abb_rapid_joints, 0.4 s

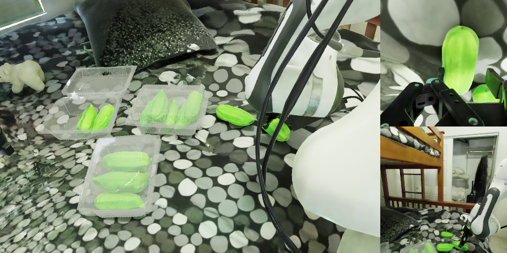R joints -16 28 24 -147 2 192 -33, 502 108 53, 30 20 -93, -56 83 0, 56. Camera -250 176 724, 72 16 -67, 13 -99 -10
MoveAbsJ [-15.6,28.2,23.6,-146.6,2.0,192.4,-32.9], vmax, fine, tool0;
g_MoveTo 56.1;

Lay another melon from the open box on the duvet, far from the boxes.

MoveAbsJ [-18.9,24.4,26.9,-148.1,1.5,189.7,-31.5], vmax, fine, tool0;
g_MoveTo 55.4;
